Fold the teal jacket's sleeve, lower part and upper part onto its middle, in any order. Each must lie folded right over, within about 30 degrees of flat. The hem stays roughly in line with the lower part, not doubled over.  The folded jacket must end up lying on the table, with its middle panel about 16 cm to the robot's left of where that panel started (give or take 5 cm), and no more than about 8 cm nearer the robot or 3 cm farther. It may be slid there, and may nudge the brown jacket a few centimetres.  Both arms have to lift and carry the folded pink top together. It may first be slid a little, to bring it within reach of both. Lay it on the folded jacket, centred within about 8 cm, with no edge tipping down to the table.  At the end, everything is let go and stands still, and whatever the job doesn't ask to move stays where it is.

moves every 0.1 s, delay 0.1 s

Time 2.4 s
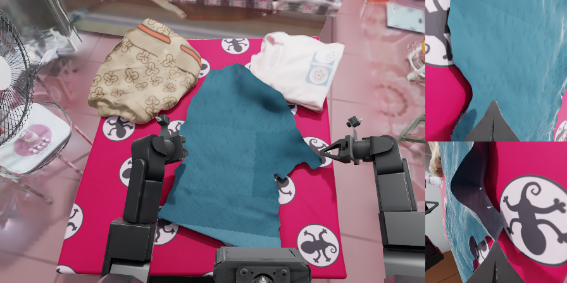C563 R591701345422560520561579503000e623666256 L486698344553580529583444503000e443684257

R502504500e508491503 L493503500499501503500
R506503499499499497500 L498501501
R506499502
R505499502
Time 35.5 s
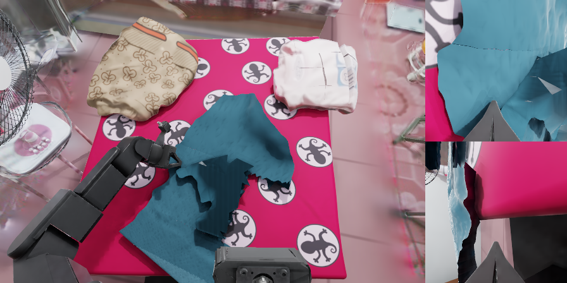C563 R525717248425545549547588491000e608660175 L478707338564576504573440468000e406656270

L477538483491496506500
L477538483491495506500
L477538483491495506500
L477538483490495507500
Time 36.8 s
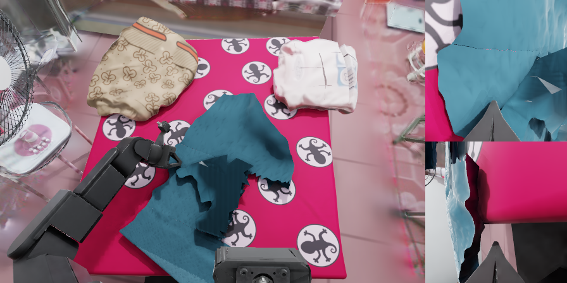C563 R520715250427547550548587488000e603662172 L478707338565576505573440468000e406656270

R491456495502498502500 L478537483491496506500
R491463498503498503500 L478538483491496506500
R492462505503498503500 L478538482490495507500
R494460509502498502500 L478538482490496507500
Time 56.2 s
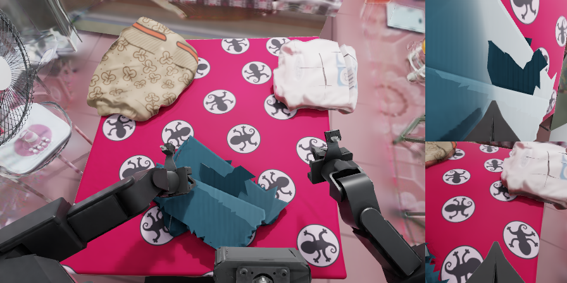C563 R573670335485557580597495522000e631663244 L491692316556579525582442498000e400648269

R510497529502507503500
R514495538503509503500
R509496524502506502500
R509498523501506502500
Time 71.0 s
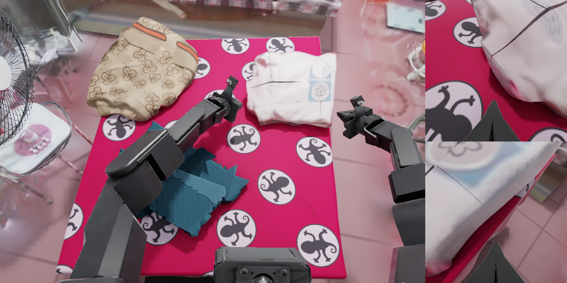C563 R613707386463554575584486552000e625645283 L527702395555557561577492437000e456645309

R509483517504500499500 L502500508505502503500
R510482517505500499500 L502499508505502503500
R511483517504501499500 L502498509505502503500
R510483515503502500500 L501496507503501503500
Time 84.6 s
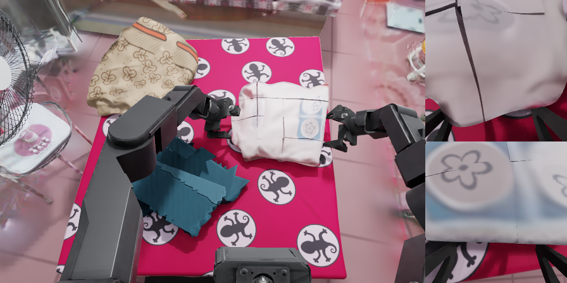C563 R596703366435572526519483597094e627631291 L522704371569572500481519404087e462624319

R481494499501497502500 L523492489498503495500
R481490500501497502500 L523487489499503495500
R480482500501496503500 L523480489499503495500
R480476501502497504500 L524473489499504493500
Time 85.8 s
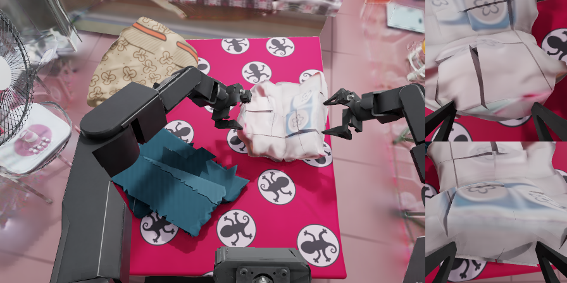C563 R589681365432570522517485597094e632626287 L530681368571570497479517404087e451616319

R502479501e507485498 L501478503
R503483502e507483499 L500483502
R512495498500500495500 L498490502e494503498
R509501497 L499494502e494504498
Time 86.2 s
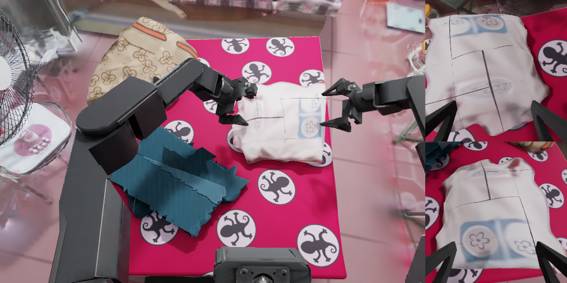C563 R585672367430568524516483597094e633623288 L532674367572570496478518404087e450614320

R507503498 L500498503
R505501499 L500502500
R505501498 L499502501
R505502498 L498502501
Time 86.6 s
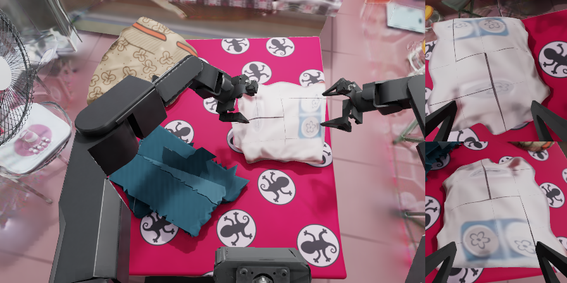C563 R585672367431569523516483597094e633623288 L532673368572570497478519404087e450614319

R506502498 L498502501
R506502498 L498502501
R506502498 L498502501
R506502498 L498503501
R506502498 L498504500
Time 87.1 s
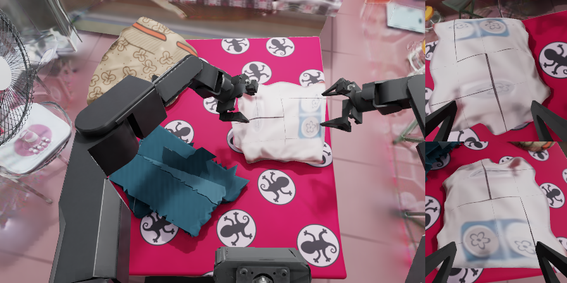C563 R585672366431569523516483597094e633622287 L532672368572569497479519404087e450614319

R506502498 L498503500
R504502499
hold
hold
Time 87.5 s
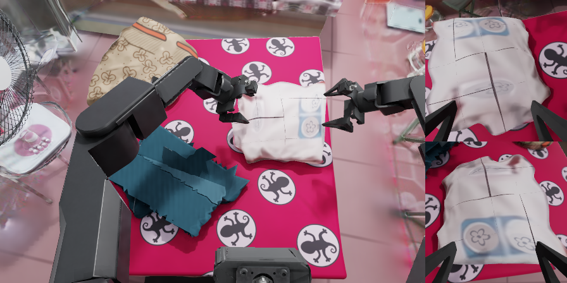C563 R586672366432569524516483597094e634622287 L532673368572569497479518404087e450614319

hold
R512509502 L488509500500499501500
R524518505500500499500 L476518499499498501500
R522517506 L475519497
R522515508499502499500 L474522497499498502500
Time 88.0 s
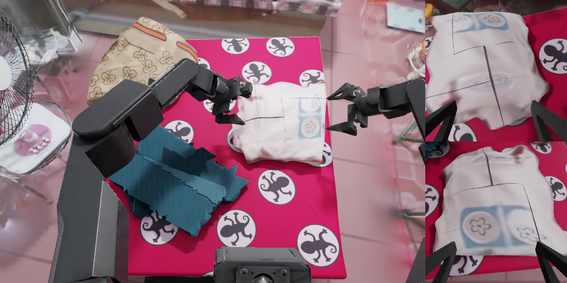C563 R592677366432570523515483597094e633622288 L528676368572569498481517403087e448616319

R524517510500500499500 L478522495499499502500
R519516509 L483519493
R514521508498502498500 L481527495499499503500
R513526508 L482531496499498502500
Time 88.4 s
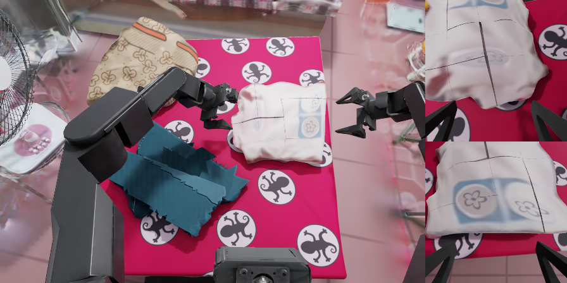C563 R601684367433571523514483597094e630619292 L520683368572569499484516403087e443619317

R511523506 L485528495498498502500
R505526505498502497500 L488534497498498504500
R501527505 L494533500499498503500
R496527502 L498530499498498503500
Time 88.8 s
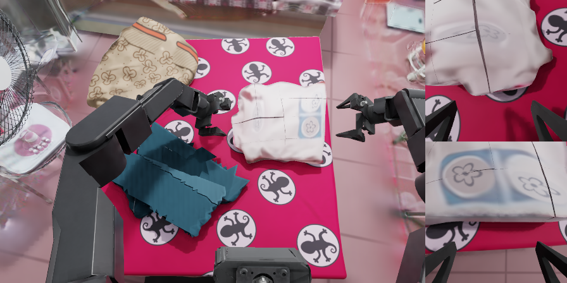C563 R604694370434572523514481597094e624620297 L514695369571570502488515402087e443624316

R494526500498500499500 L507527495498499502500
R495527496497500498500 L508521498
R495525496497501498500 L506519498499500502500
R494520497 L504517498499499503500
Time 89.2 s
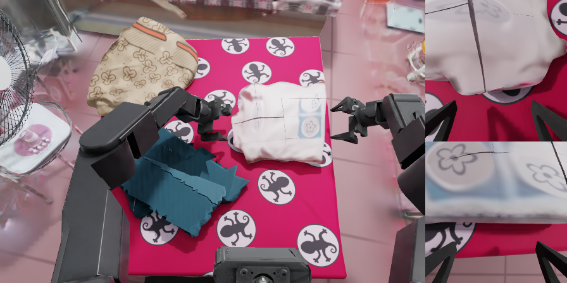C563 R602701370435573522513482597094e618623301 L517702368571571502490513401087e448627316

R496515497 L503513498e508508499
R496514496 L503511496
R495514496 L506508498498499500500
R493515497498500499500 L507506499
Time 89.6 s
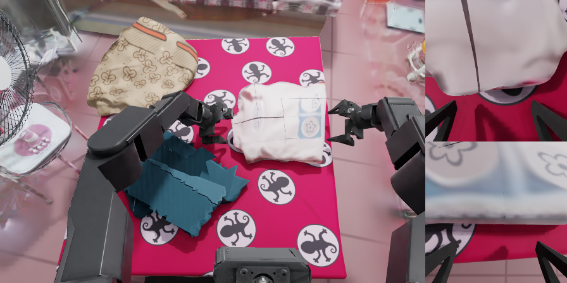C563 R601704370436573523514482597094e616625302 L517707368568573502491512401087e451630316

R492514497 L508506500499499500500
R492513497 L506508499
R495511497 L504507498
R496509497 L503504498
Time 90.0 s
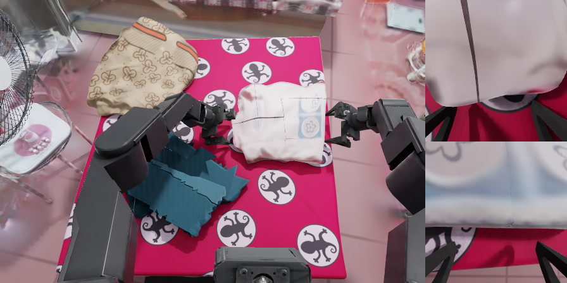C563 R600707370436574522513482597094e615626302 L519709368569572502492511401087e454630316

R496508497 L502502498
R496507497 L502502498
R496506497 L502502498
R496506498 L502502498
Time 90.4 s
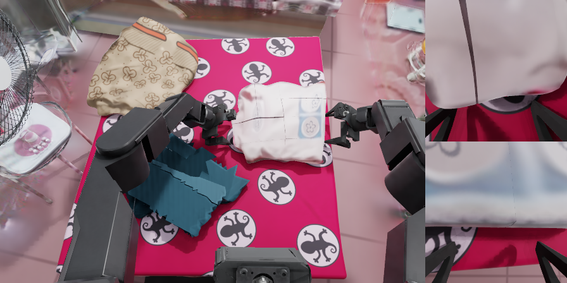C563 R600707370436574522513482598094e614626303 L519709368569573502492511401087e454631316

R497505498 L502501498
R498503499
hold
hold
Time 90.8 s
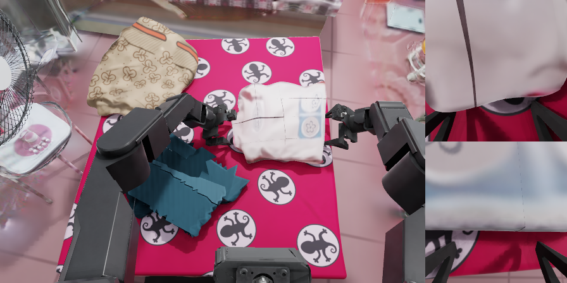C563 R599709370436574521513483598094e614627303 L520709368569573502492511401087e455631316

hold
R492500500 L509500500
R485500500 L516500500
R482497499501498502500 L515500500
R484494500501497503500 L512497499
R481493501501496504500 L513495498500501498500
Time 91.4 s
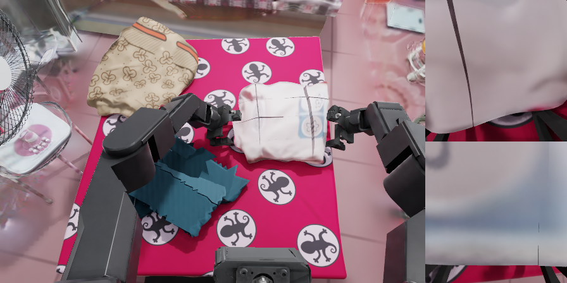C563 R597710369439576521514484598094e615628301 L523710368568574502491511401087e457631316

R482493502502496504500 L516493496500502496500
R483493502502497504500 L514494496500502497500
R482493502501497504500 L515493496500502497500
R481492503502496504500 L517492496500502496500
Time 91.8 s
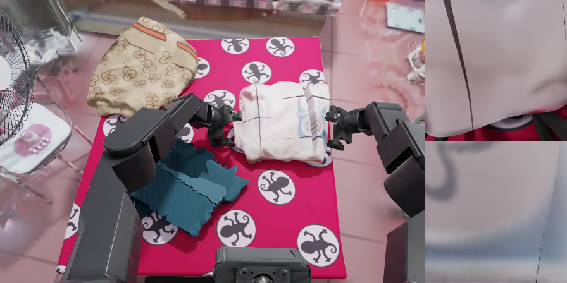C563 R595710369437575520513484598094e615628301 L524710368568573502491511401087e458631316

R478492503502496504500 L520490495500503496500
R476492503502496504500 L523489495500503495500
R475491503502495505500 L524489495501503495500
R476492503502495505500 L524489495501503495500
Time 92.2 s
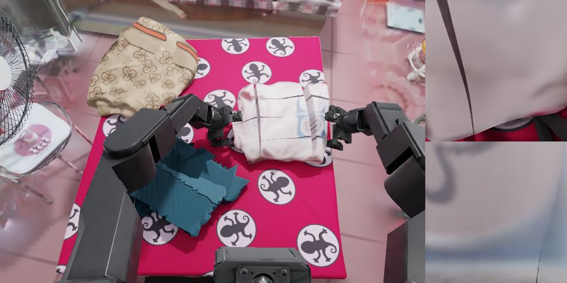C563 R594710369437575521513484598094e615628301 L524710367568573502491510401087e458631316

R478493503502496504500 L524488495501503495500
R478494503501496503500 L523488495500503496500
R478493503501496504500 L523488494500503495500
R478493503502496504500 L523487495500503495500
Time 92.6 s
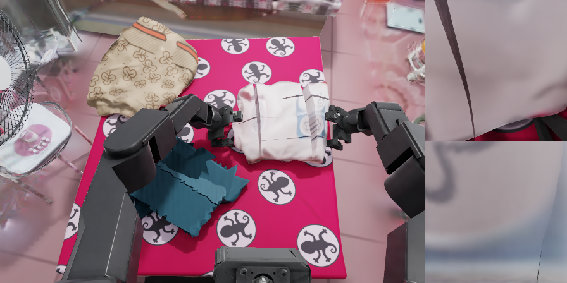C563 R594709369436574521513484598094e615628301 L524710367568573502491511401087e458631316

R479494503501496503500 L523488495500503495500
R478493503501496503500 L523487496501503495500
R478494503502496503500 L523488495500503495500
R478493504502496504500 L523488495500503495500
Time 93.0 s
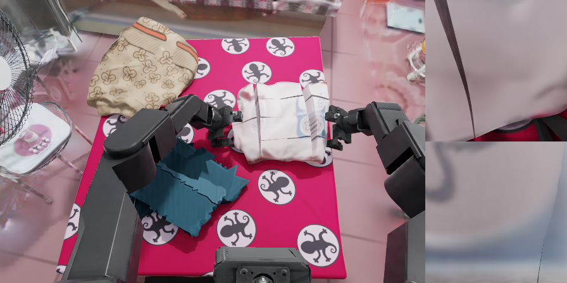C563 R594710369437575520513484598094e615628301 L524710367568573502491511401087e458631316

R477492503502496504500 L523488495500503495500
R478493503502496504500 L523488496500503495500
R477492504502496505500 L522488496500503495500
R479492504502496504500 L521488497501503496500
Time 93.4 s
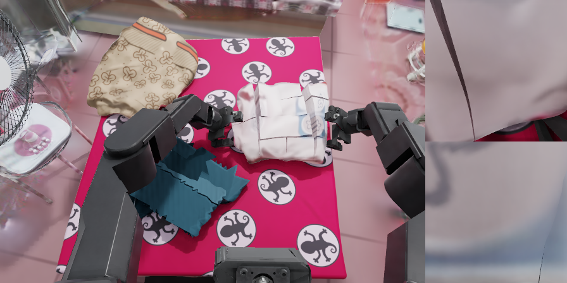C563 R594710369436574520513484598094e615629301 L525710367569572501491510401087e458631316

R479493504502496503500 L517489498501502497500
R479492504502496503500 L516489498501502497500
R479492504502496503500 L517488497501502496500
R480492504502496504500 L516489498501502496500
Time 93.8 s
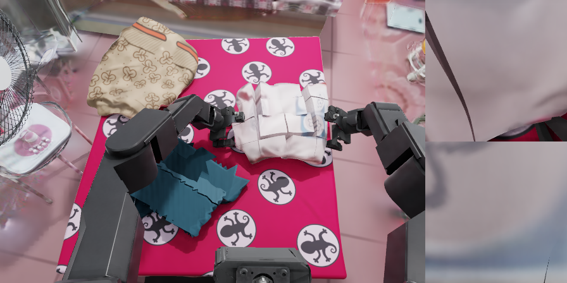C563 R594710369437575520512484598094e615629301 L525710367568573501490511401087e458632316

R480492504502496504500 L516488497500502495500
R481493504501496503500 L516489497500502496500
R481493504501496503500 L516490498500502496500
R482494505502497502500 L516490498500502496500
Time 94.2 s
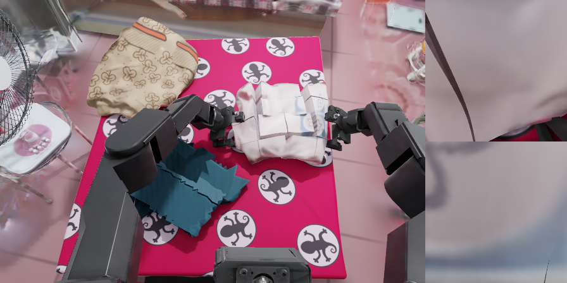C563 R593709368435573520512484598095e615629301 L526709367569572501490511401087e458631316

R481495504502497502500 L515491498501502497500
R480493504501496503500 L515491498501502497500
R479492504502496504500 L514491498501502497500
R481494505502497502500 L515491498501502497500
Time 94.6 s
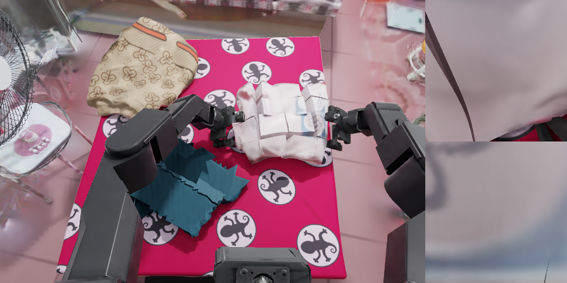C563 R594710368436574520512484598095e615629301 L526709367569572501490511401087e458632316

R480494504501497503500 L514491498501502497500
R480492504502496503500 L514491498500502497500
R480493505502496503500 L514491497500502497500
R480493504502496503500 L514491498
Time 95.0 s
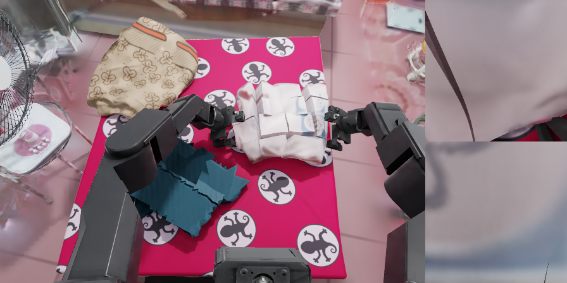C563 R594710368436574520512484598095e615629301 L526709367570572501490511401087e458632316

R481493504501497503500 L515491498501502498500
R481493504501497503500 L515491498501502497500
R480493505502496503500 L515490497500502497500
R480493505502496503500 L515490497500502497500
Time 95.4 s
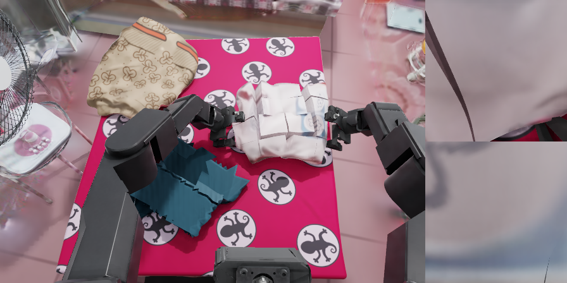C563 R594710368436574520512484598095e615629301 L526710367569572501490511401087e458632316

R481494504501497502500 L516490498501502496500
R481494504501497502500 L516489498501502496500
R480492505502496504500 L515490498500502497500
R480492505502496504500 L515490498500502497500
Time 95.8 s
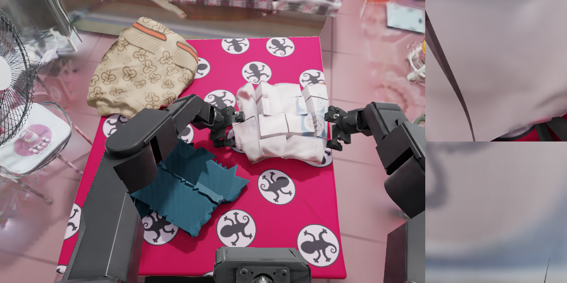C563 R594710368436574520512484598095e615629301 L526710367569572501490511401087e458632316

R482494504501497502500 L515490498501502497500
R482495504501497502500 L515491498501502497500
R481494505502497502500 L515490498501502497500
R481494505502497502500 L515490498501502497500
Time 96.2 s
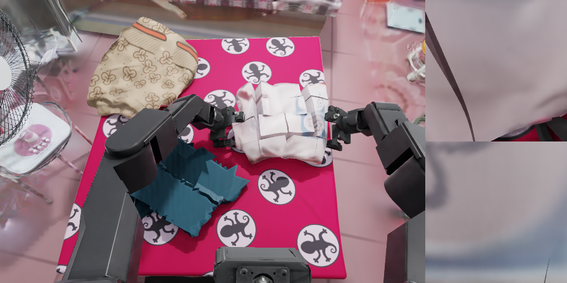C563 R594710369436574520512484598095e615629301 L526710366569572501490511401087e458632316

R480492504502496504500 L515490498500502497500
R480492504502496504500 L515490498500502496500
R482493504501497502500 L515490499501501496500
R482494504501497502500 L515491498501502497500
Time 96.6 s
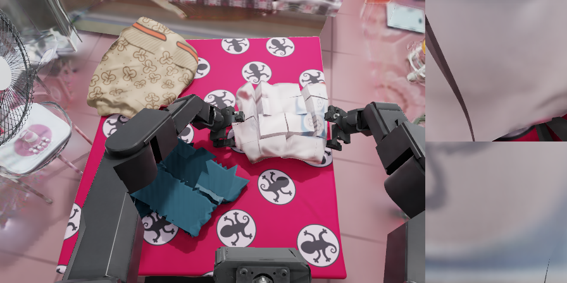C563 R594710369436574520512484598095e615629301 L526710367569572501490511401087e458632316

R481492505502496503500 L515490497500502497500
R480492505502496504500 L514491498500502497500
R481494504502497503500 L515490499501502497500
R482495504501497502500 L515491499501502497500
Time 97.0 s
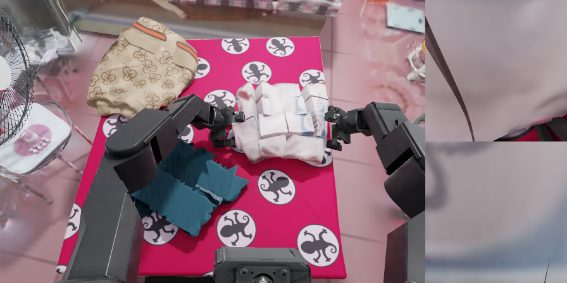C563 R593710368436574520512485598095e615629301 L526709366569572501490510401087e458632316

R481493504502496503500 L515491498501502497500
R482493505502496503500 L515491498
R482493504501497502500 L515490498501502497500
R483494504501497502500 L515490498501502497500
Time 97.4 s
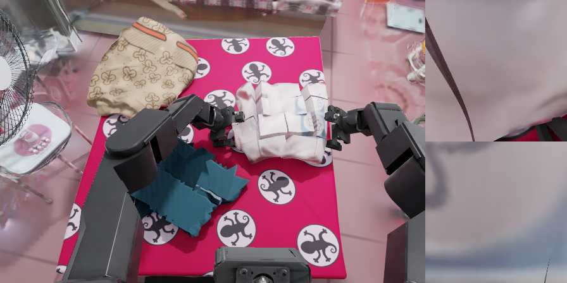C563 R593710368436574520512484598095e615629301 L526710366569572501490511401087e458632316

R481493505502497503500 L515490498500502497500
R482494504502497502500 L515490498500502497500
R481492505502496503500 L514491499501501497500
R480491504502496504500 L514491499501501497500
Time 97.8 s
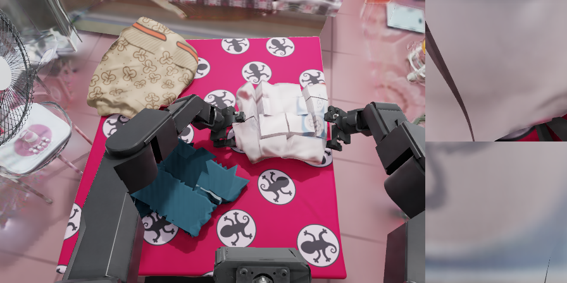C563 R593710368436574520512484598095e615629301 L526710366569573501490511401087e458632316

R482493504502497503500 L515490498500502496500
R482493504501497503500 L513490499500501497500
R482493504501497503500 L511492500
R483493505502497502500 L513490500501501496500
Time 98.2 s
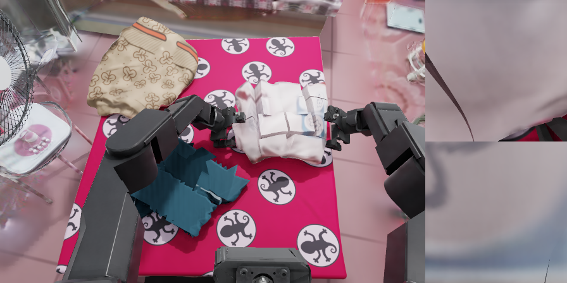C563 R593710368435574520512484598095e615629301 L526710366569573500490510401087e459632316

R483494505502497502500 L514489500501501496500
R482492505502497503500 L512490500501501497500
R482492504502497503500 L512490500500501497500
R482492505502497503500 L512490500500501497500
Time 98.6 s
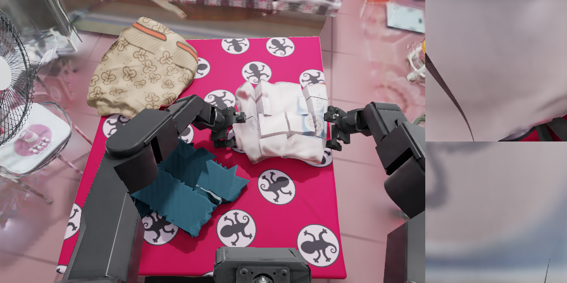C563 R593710369437575520512484598095e615629301 L527710366569572500490510401087e459632316

R482492504502497504500 L512490500501501497500
R482492504502497504500 L512491500501501497500
R483492504501497504500 L513490500501501497500
R483492504501497504500 L513490500501501497500
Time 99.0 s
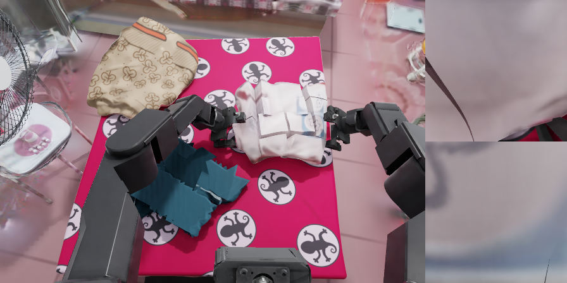C563 R593710368436574520512484598095e615629301 L526710366569573500490510401087e458632316

R484489505502497502500 L513485500501501496500
R484486504501497501500 L514480500500501496500
R482479505502497503500 L513477500501501496500
R482476506503497504500 L512476501501501497500
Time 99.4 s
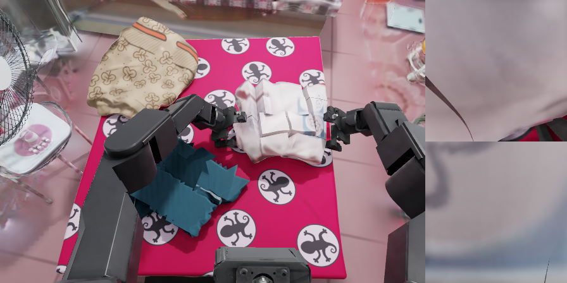C563 R593709368437575518512486598095e617628300 L527708366569573500490510401087e457632316

R483475507504497504500 L512474500501502496500
R484475507504497504500 L512473502502502496500
R483478507503497504500 L511477503502502497500
R484482508503497503500 L512480503502502497500
